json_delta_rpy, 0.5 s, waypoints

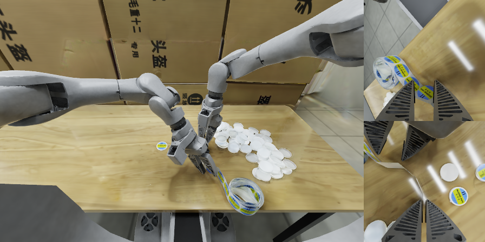R 253 -84 46, -12 10 -99, 49 87 3, 7. L 103 -87 41, -18 -49 -85, 50 70 -51, 46. Base. Camera -235 23 564, 79 0 -62, 0 -100 1

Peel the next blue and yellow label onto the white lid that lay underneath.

{"right": {"position": {"x": -0.1, "y": -0.1, "z": -0.1}, "grip": 0.07}, "left": {"position": {"x": 4.2, "y": -0.8, "z": -2.3}, "rotation": {"roll": -0.1, "pitch": -0.3, "yaw": 5.6}}}
